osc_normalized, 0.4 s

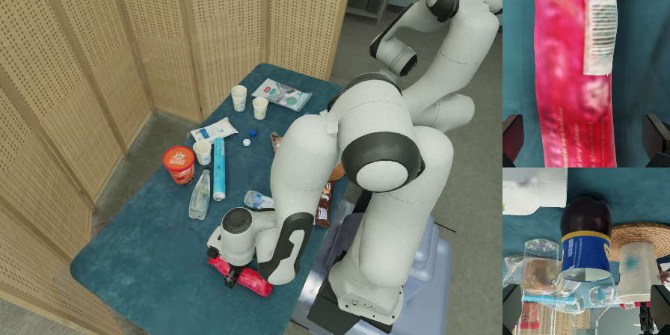R 238 -382 125, 32 75 -57, -92 39 0, 85. L 317 403 32, 1 -1 -100, 4 -100 1, 78. Camera 106 699 997, 32 -55 -78, -86 -50 0

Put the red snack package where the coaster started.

[0.000, 0.000, 0.000, 0.000, 0.000, 0.000, -0.99, 0.002, 0.000, 0.000, 0.000, 0.000, 0.000, -0.83]
